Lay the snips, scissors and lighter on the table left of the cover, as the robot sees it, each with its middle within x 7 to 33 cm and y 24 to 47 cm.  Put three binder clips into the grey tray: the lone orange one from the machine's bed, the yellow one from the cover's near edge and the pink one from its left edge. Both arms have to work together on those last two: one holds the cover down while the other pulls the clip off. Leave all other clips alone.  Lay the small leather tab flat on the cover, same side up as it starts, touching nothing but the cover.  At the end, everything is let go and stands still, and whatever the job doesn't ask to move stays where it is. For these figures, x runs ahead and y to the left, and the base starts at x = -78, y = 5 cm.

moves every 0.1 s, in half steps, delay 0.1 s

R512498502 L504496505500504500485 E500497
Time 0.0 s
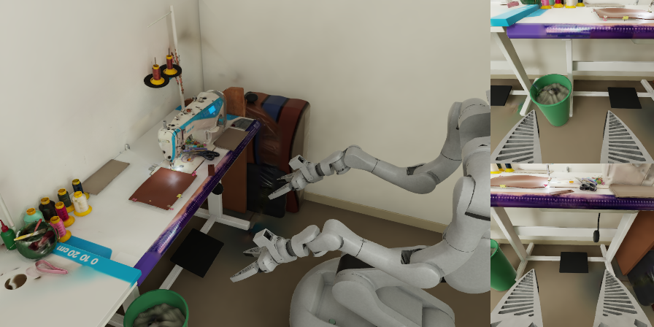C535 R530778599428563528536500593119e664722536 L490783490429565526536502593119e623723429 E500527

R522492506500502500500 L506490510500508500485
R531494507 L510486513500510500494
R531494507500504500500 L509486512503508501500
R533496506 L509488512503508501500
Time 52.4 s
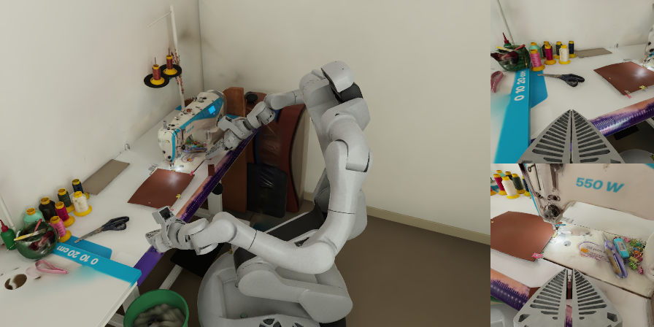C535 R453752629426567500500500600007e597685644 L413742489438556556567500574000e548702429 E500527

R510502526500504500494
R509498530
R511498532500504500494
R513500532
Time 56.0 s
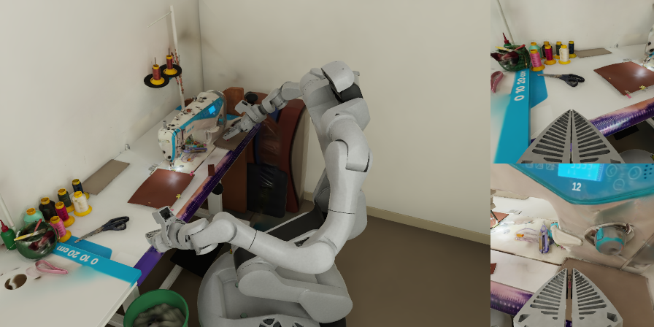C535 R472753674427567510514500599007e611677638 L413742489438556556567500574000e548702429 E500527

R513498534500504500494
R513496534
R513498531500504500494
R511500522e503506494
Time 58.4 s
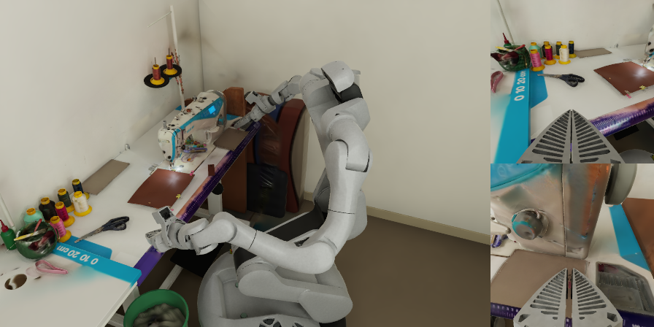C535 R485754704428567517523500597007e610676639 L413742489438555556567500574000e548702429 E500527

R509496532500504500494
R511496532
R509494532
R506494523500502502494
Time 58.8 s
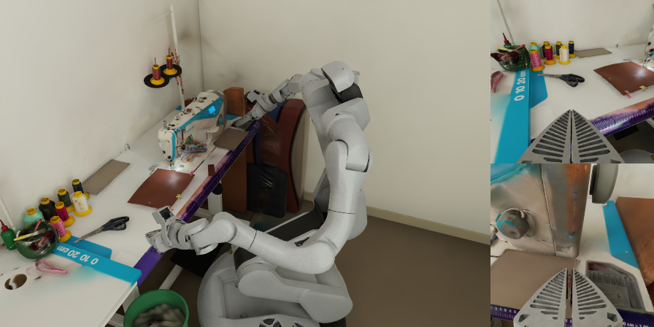C535 R487754710429568518525500597007e609677640 L413742489438555556567500574000e548702429 E500527

R504494523
R506496527500502502494
R509498532502504500494
R507496532
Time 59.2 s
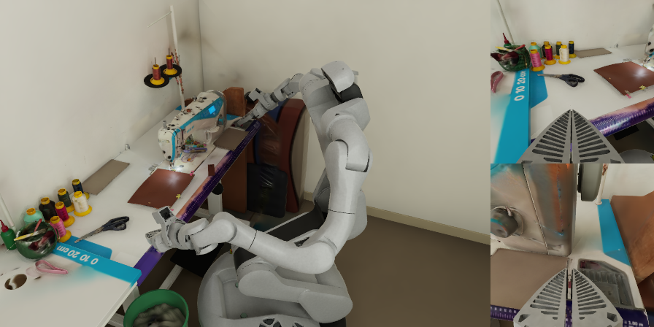C535 R489754714429568519526500597007e608677641 L413742489438555556567500574000e548702429 E500527

R507496534
R507496534500502502494
R507496532
R504494523502502502494
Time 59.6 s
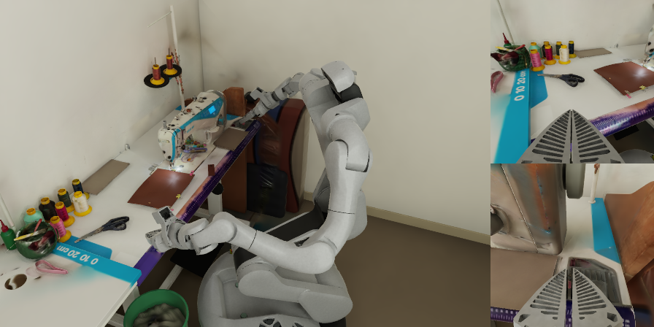C535 R491755720429568520528500596007e607677642 L413742489438555556567500574000e548702429 E500527

R504496523
R506498527502504502494
R508502528
R506502525
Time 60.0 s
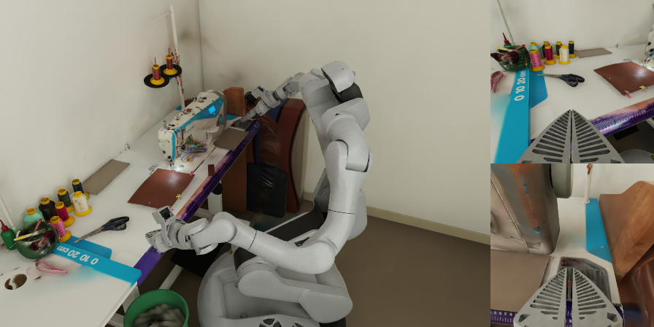C535 R493755725429567522529499596007e605678643 L413742489438555556567500574000e548702429 E500527

R505504521500502500494
R503504519
R503504517
R504502515
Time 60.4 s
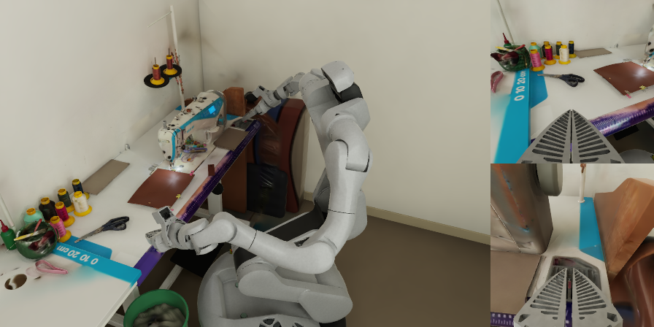C535 R494756729430567523531499595007e604679644 L413742489438555556567500574000e548702429 E500527

R502502512500502502494
R502502512e492512499
R502502512
R503500509
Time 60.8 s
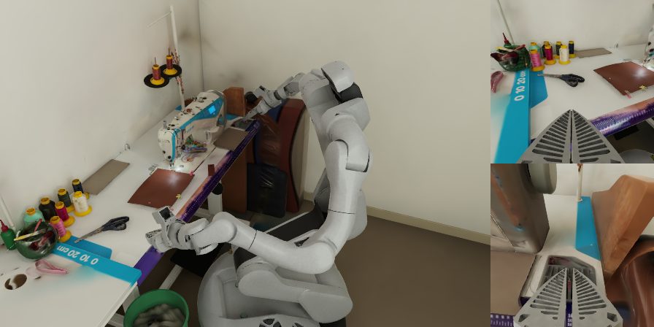C535 R495757731430567524531499595007e602680644 L413742489438555556567500574000e548702429 E500527

R501500506
R499502506
R499504506
R499506504
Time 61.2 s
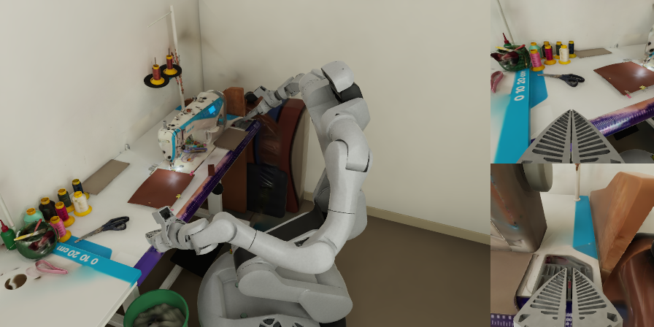C535 R496758733430567524532499595007e601681644 L413742489438555556567500574000e548702429 E500527

R499506504
R499506504
R499506506
R499508506
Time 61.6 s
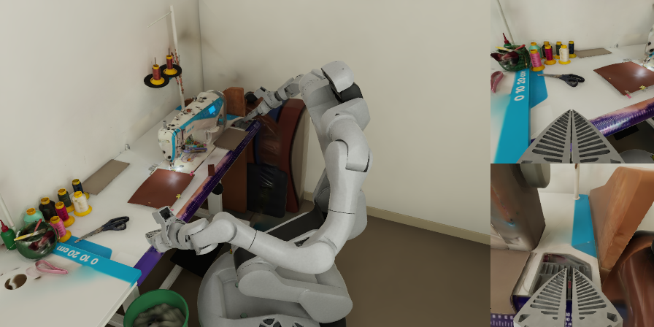C535 R496760734430567524532499595007e601682644 L413742489438555556567500574000e548702429 E500527

R499508504
R499504504
R500502502500502500514
R502502500498502500514
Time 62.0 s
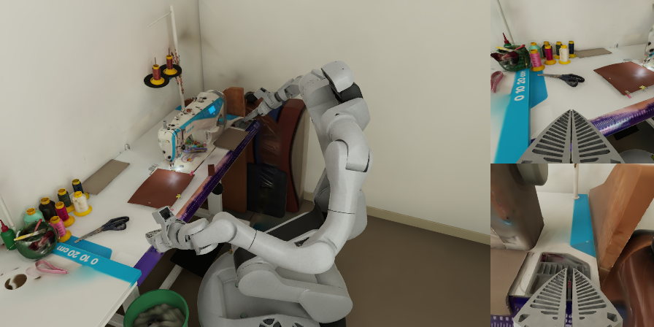C535 R496761735430567524532499595008e600682644 L413742489438555556567500574000e548702429 E500527

R502502498498500500512
hold
hold
hold
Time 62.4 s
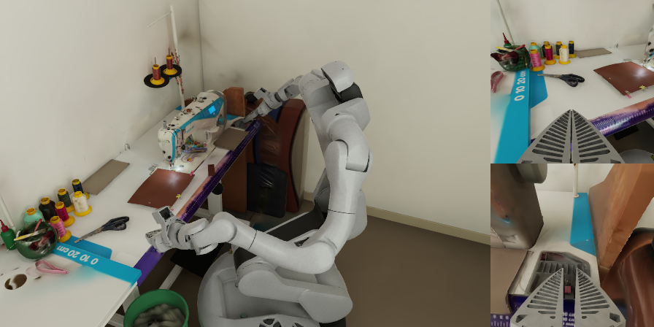C535 R496761734430567524532500595019e600682644 L413742489438555556567500574000e548702429 E500527

hold
R501472494
R504446486
R498462465500498500500
R489490443500496500500
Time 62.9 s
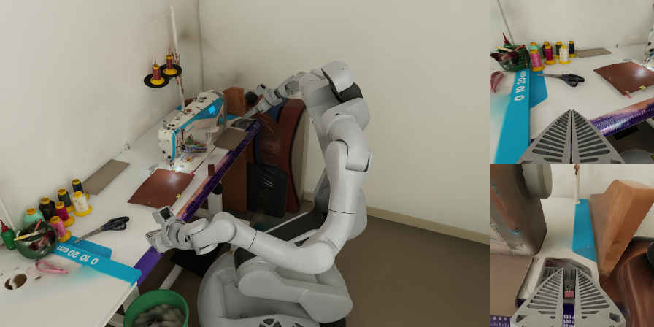C535 R495755732429566523531500595019e602680644 L413742489438555556567500574000e548702429 E500527

R478500434500494500512
R477504429500494500512
R478502434500494502507
R478502434500494502500
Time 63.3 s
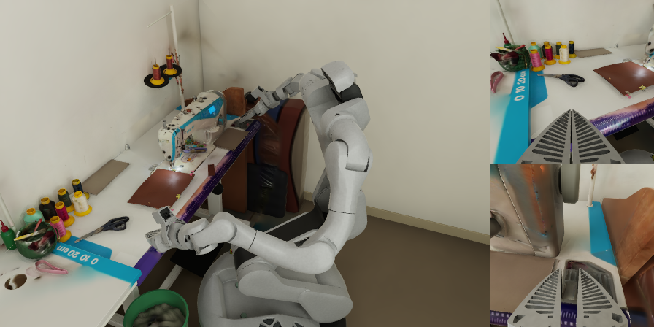C535 R490754720427566521527500596029e607679640 L413742489438555556567500574000e548702429 E500527

R476502433500494502500
R476502433e514514478
R478504434500496500500e512516478
R475502431502494500500
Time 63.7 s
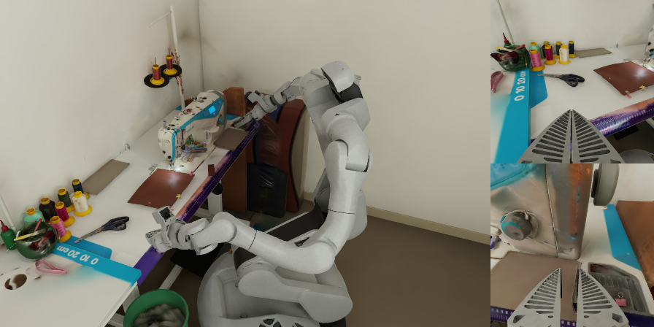C535 R485754707426565518524500597030e610681637 L413742489438555556567500574000e548702429 E500527

R476502435502494502500
R476502435500494502509
R474500435500494502509
R474500437502494500505
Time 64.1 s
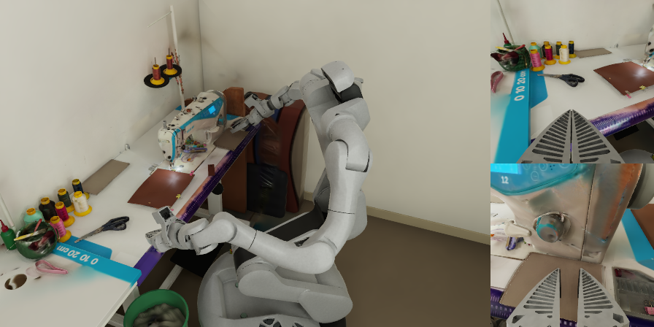C535 R480754693424563515520500598035e612682633 L413742489438555556567500574000e548702429 E500527

R474500437502494500500
R472500433502492502500
R474500437502494502500
R467498442502494502500
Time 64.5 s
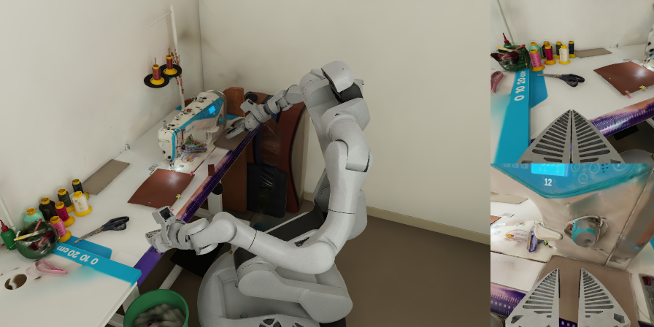C535 R474754680423562512515500599037e613684631 L413742489438555556567500574000e548702429 E500527

R463498443501494504500e490526488
R456500446501492506500e486532488
R451500450501494508500
R445498455503494509500
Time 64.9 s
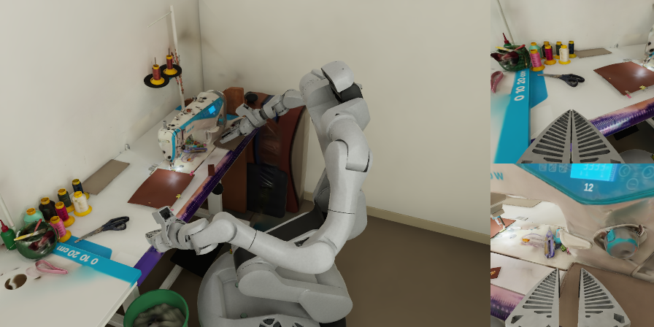C535 R467754669420560508511501599037e611688629 L413742489438555556567500574000e548702429 E500527

R443494462502494511500
R459494477503494509500
R468496487501496506500
R470500483501496506500
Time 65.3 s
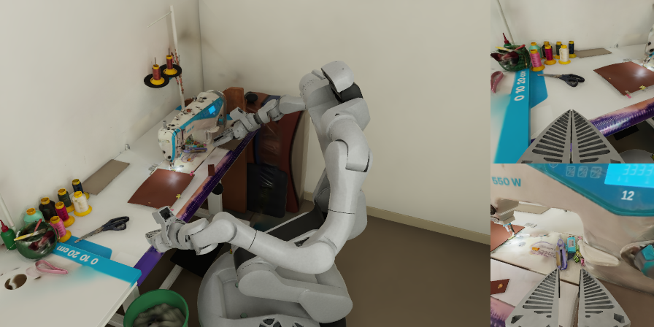C535 R458754662417555506507500600037e608692629 L413742489438555556567500574000e548702429 E500527

R470500483501496506500
R476498488
R479498491502498502500
R485502493
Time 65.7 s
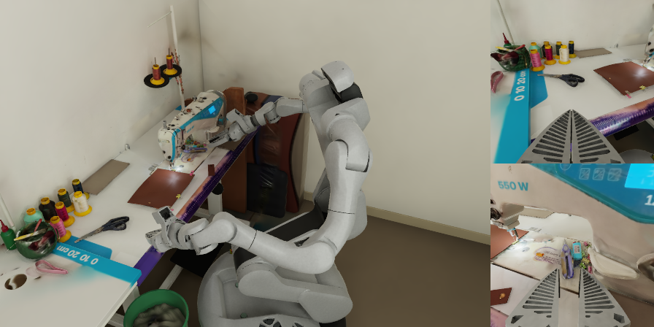C535 R453754659415552504505501600037e605695629 L413742489438555556567500574000e548702429 E500527

R488502496502500502500
R490502496
R490500498502498502500
R490500498
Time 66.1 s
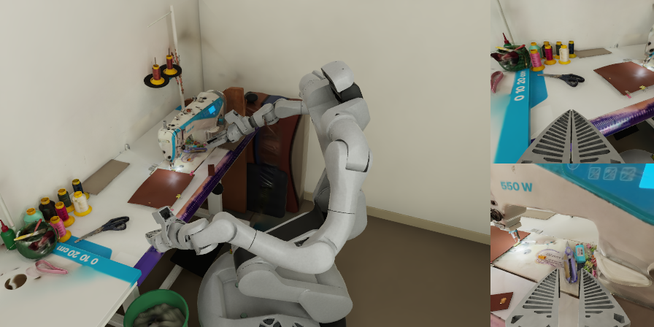C535 R451754657414551503504500600037e604696629 L413742489438555556567500574000e548702429 E500527

R490502496
R492502497
Re497508491
Re499506492
